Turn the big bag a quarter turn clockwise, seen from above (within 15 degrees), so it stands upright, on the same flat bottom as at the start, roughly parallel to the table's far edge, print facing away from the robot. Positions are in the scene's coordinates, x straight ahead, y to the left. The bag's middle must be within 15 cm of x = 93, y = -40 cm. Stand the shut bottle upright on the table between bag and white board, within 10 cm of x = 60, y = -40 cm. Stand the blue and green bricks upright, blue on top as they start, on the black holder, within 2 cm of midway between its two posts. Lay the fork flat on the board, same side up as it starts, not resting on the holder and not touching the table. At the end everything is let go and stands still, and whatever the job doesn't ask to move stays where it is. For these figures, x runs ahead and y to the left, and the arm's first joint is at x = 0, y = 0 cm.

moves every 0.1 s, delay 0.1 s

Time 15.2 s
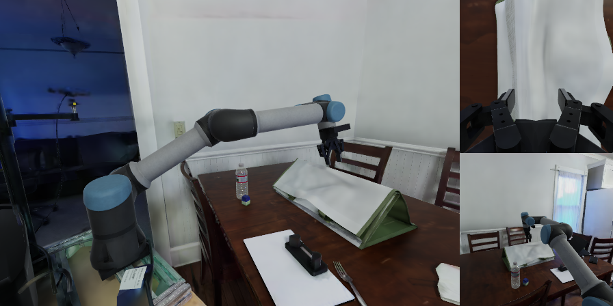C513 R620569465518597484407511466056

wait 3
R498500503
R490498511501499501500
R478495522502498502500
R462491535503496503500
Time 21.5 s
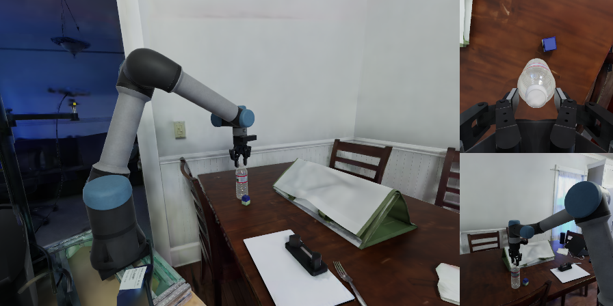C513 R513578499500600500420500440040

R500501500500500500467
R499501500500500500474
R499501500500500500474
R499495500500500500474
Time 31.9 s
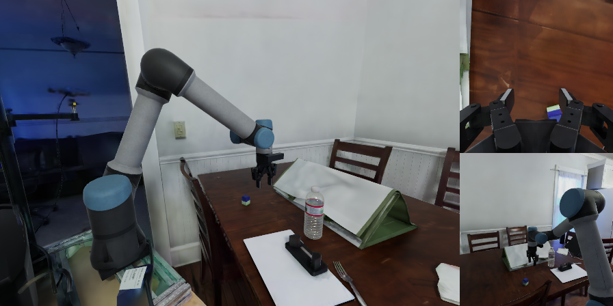C513 R536596467500600500416500446058

R434527543500479500500
R457517526500486500500
R476509513500492500500
R488505506500496500500
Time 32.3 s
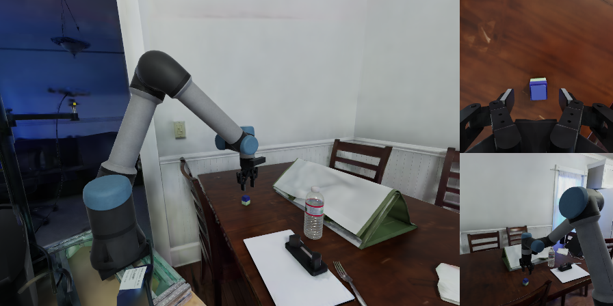C513 R519603478500600500428500431058

R494502503
R497501501
hold
hold
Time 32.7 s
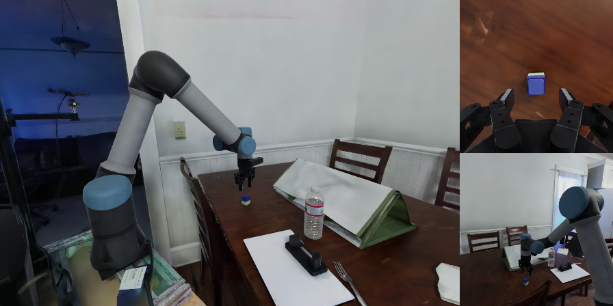C513 R517603479500600500430500429058

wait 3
R501516501
R500545502500498500500
R499560503
R498554502
R497540501
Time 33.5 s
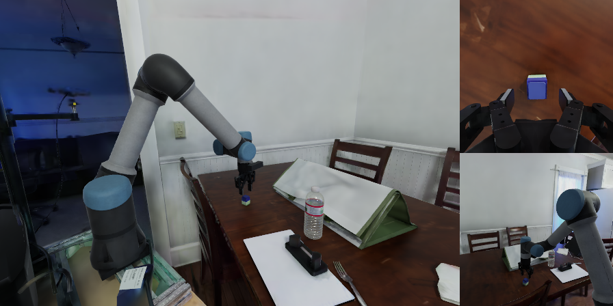C513 R517611480501600500430501428058

R497524500
R498514500
R498508500
R498506500
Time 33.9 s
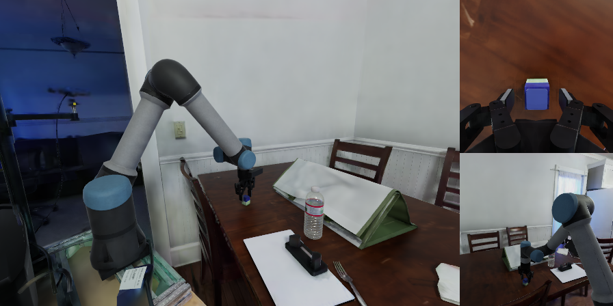C513 R517617480501600500431501428058

R499504500
R499503500
hold
hold
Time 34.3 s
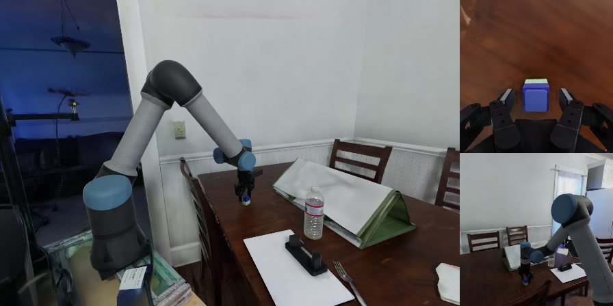C513 R517619480500600500431500427058

hold
hold
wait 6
R501499500500499500460
R501499500500499500460
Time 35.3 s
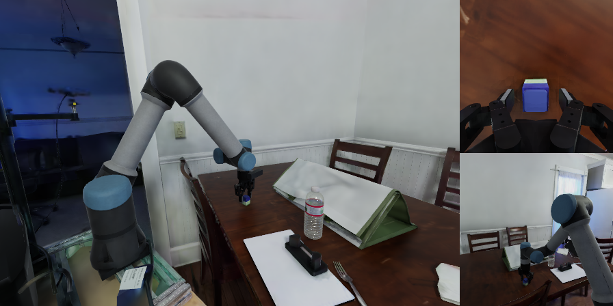C513 R516619480500600500431500427058

R501499500500499500460
hold
R500499500500500500460
R500499500500500500465
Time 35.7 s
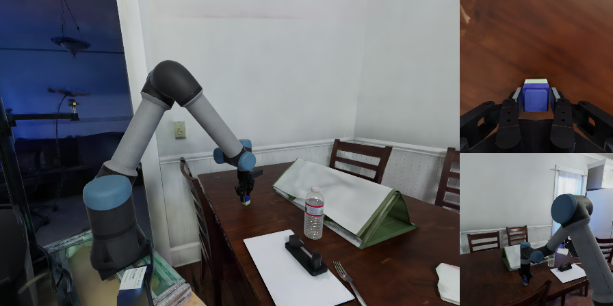C513 R517619480500600500432500427032

R500499500500500500471
R500499500500500500471
R500494500500500500471
R500488500
R500483500
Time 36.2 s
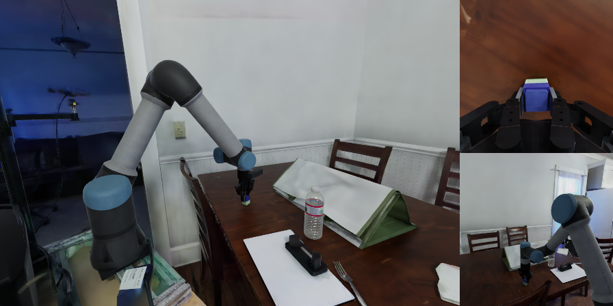C513 R517618480500600500432500427029

R500479500
R500482500
R500487500
R500492500
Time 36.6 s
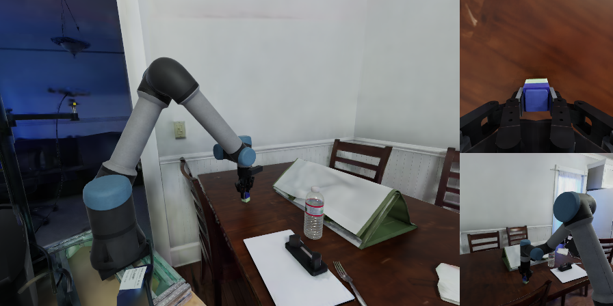C513 R517614480500600500432500427029

R500496500
hold
hold
hold
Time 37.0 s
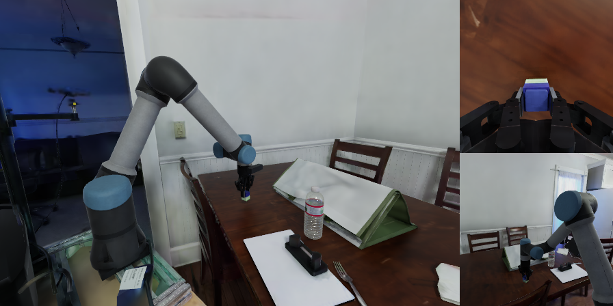C513 R517612480500600500432500427029

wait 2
R506498494500501500490
R523489476500504500490
R546476449500509500490
R570461415500514500490
R561465424500512500490
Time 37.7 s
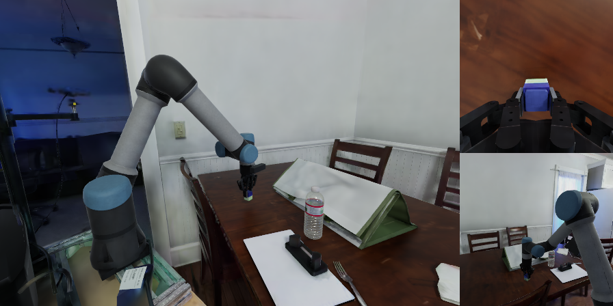C513 R522610475500600500430500429029

R571454397500516500490
R552465420500512500490
R559454391500515500490
R543465414500512500490
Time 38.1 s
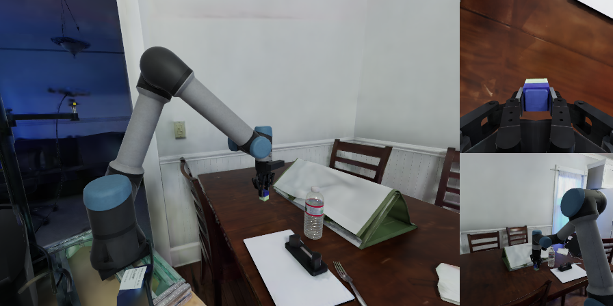C513 R538600454500600500422500438029

R548453384500515500490
R534464409500512500490
R534453382500515500490
R524464409500512500490
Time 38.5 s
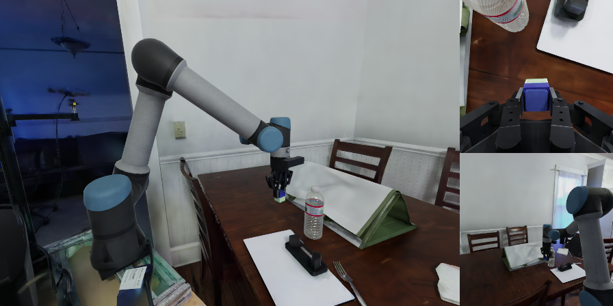C513 R549591433500600500416500446029

R521456388500514500490
R515453380500516500490
R509462403500513500490
R504464407500512500490
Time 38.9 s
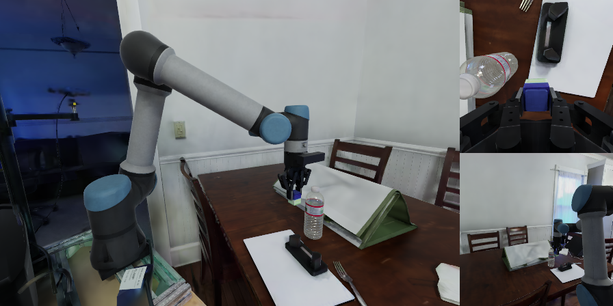C513 R555581408500600500410500456029

R500472428500509500490
R499480449500506500490
R499488468500504500490
R499493483
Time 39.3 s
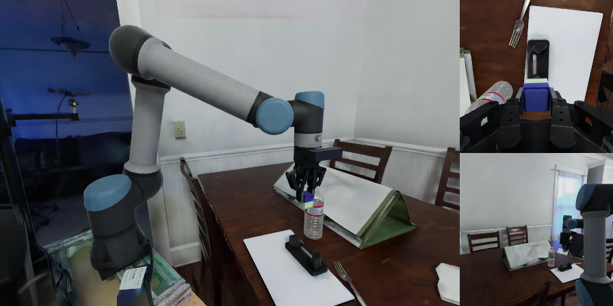C513 R557573386500600500406500465029

R500497492
R500499496
R500499498
hold
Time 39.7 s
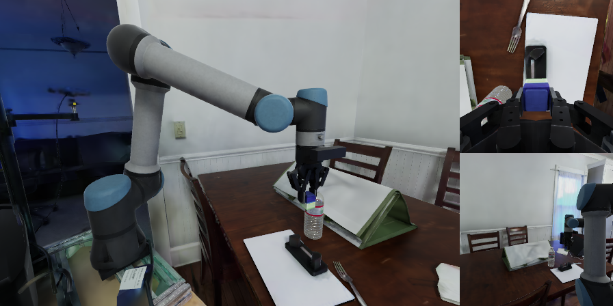C513 R557572383500600500406500466029

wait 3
R502510500
R505534500
R507567499
R506599500
R501619501
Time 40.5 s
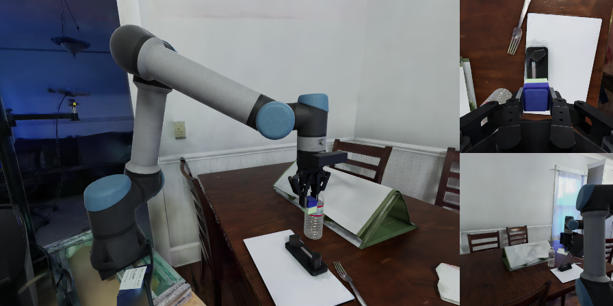C513 R558578382500600500406500467029

R495621503
R491602504
R491572504
R492545503
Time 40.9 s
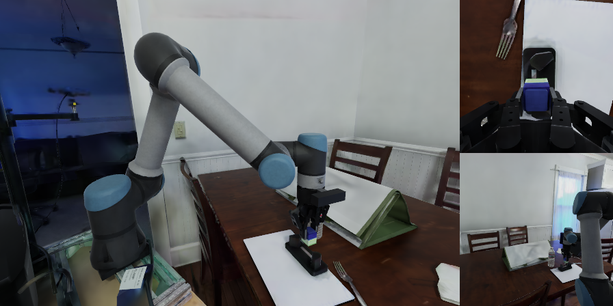C513 R559604382501600500406500466029

R494526503
R495515502
R496510502
R497506502
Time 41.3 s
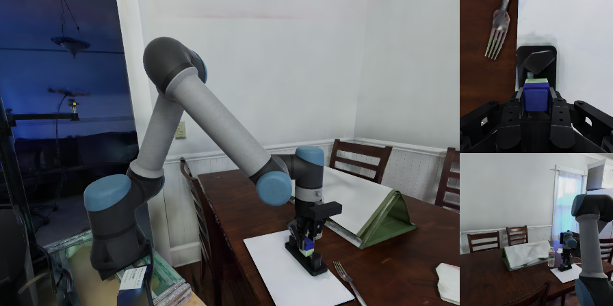C513 R557612382500600500406500466029

R498504502
hold
hold
hold
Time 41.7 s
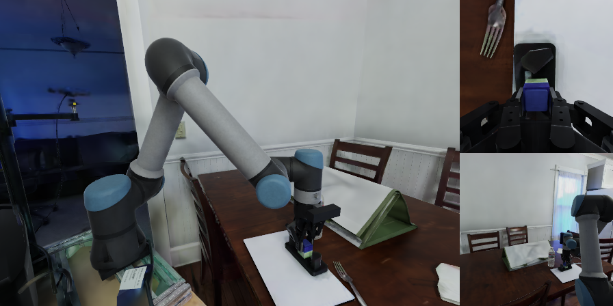C513 R557613383500600500406500466029

R501498499
R501498499
R501498499
R501498499
R501498499
R501498499
R501498499
R501498499500500499514
R501498499500500499514
R501499500500500500514
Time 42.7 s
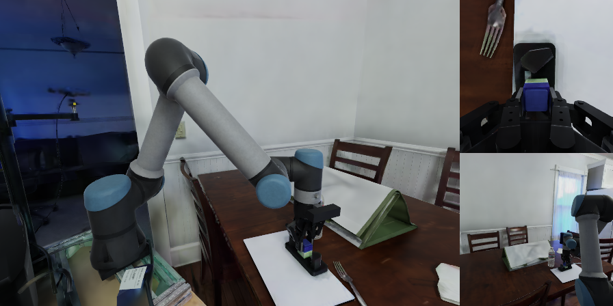C513 R557613383500600500406500466029

R500499500500500500514
R500494501500500500514
R500488501
R500483501
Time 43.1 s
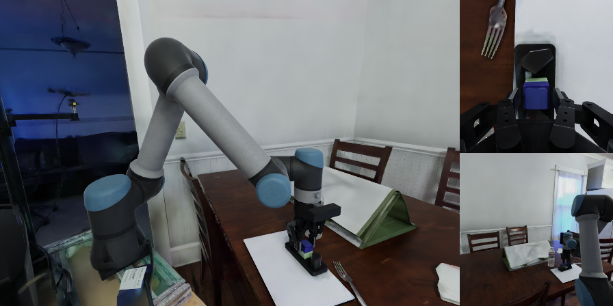C513 R557612383500600500406500466043

R500479501
R500477501
R500476501
R500480501
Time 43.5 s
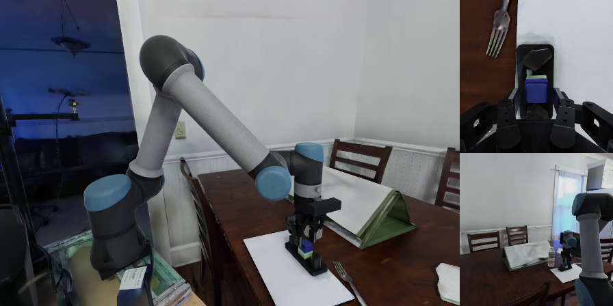C513 R557608383500600500406500466043

R500486501
R500491501
R500495501
R500498501
